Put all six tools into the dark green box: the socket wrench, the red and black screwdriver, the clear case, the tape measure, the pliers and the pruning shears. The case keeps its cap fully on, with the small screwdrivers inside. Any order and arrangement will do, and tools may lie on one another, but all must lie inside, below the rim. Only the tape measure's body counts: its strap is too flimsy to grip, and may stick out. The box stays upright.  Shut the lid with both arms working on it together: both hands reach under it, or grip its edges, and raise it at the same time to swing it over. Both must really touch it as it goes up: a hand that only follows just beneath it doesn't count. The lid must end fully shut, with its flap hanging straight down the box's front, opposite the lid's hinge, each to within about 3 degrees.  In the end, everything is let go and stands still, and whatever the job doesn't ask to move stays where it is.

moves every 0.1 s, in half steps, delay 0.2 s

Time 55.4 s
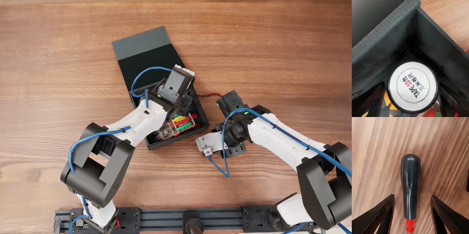C573 R534732296476597490467501594033 L503725336519587545591501459066

R505504496499500498483 L506370498497478461500
R505504496499500498483 L490386508485464441495
R504502494499500498483 L474404516478456432495
R504478494 L449428525471452425495
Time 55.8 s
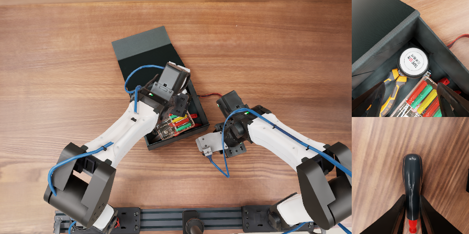C573 R534732296476597490467501594018 L500712332523588542593493464064

R505452496 L438444529470454422500
R503408501 L432450531470456422500
R489368523510500505490 L434456528467460420500
R477342542518500508490 L437462527467462420495
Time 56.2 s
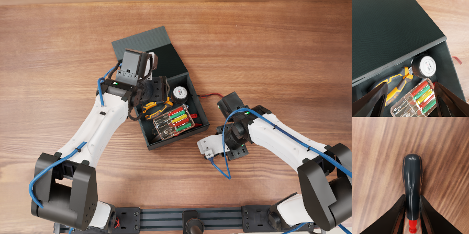C573 R536731292479597484467508594018 L486706337539583539591459495059

R474338541518500508490 L439468532467462418495
R432384558515500507490 L442472534467462420494
R387430577515500505490 L442474534467462420500
R358474583507500502490 L448486533469464424500
